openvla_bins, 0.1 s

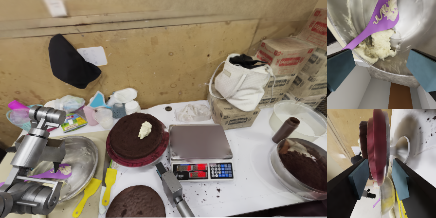R -17 274 719, -49 -54 69, 6 76 64, 36. L -512 251 672, -25 85 47, 96 18 19, 82. Base. Camera 837, -1 -72 -70

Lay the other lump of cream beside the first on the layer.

128 128 128 128 128 128 108 127 130 126 127 127 128 255 128 128 128
